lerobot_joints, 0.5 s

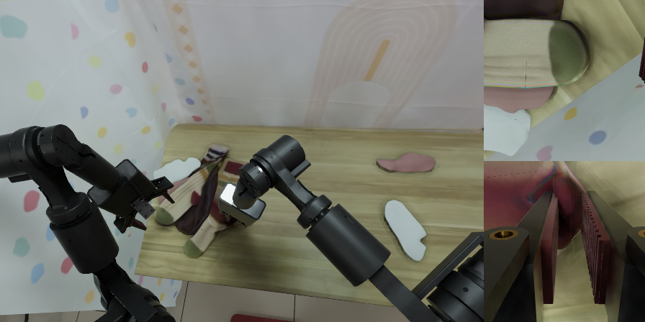R joints -26 109 79 -39 21 81 69, 437 157 24, 5 24 -97, -37 -90 -24, 13. L joints 28 114 -123 -104 -136 -144 -37, 411 332 127, 1 0 -100, -79 61 -1, 83. Camera 246 18 807, 42 15 -89, 12 -99 -11
{"right_j1.pos": -26.0, "right_j2.pos": 108.9, "right_j3.pos": 79.3, "right_j4.pos": -38.9, "right_j5.pos": 20.8, "right_j6.pos": 80.5, "right_j7.pos": 68.9, "right_grip.pos": 15, "left_j1.pos": 27.6, "left_j2.pos": 113.7, "left_j3.pos": -122.7, "left_j4.pos": -104.4, "left_j5.pos": -135.8, "left_j6.pos": -143.9, "left_j7.pos": -36.9, "left_grip.pos": 97}

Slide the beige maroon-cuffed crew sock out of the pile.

{"right_j1.pos": -35.3, "right_j2.pos": 98.9, "right_j3.pos": 72.5, "right_j4.pos": -61.2, "right_j5.pos": 28.1, "right_j6.pos": 91.7, "right_j7.pos": 77.3, "right_grip.pos": 0, "left_j1.pos": 27.6, "left_j2.pos": 113.7, "left_j3.pos": -122.7, "left_j4.pos": -104.4, "left_j5.pos": -135.8, "left_j6.pos": -143.9, "left_j7.pos": -36.9, "left_grip.pos": 99}
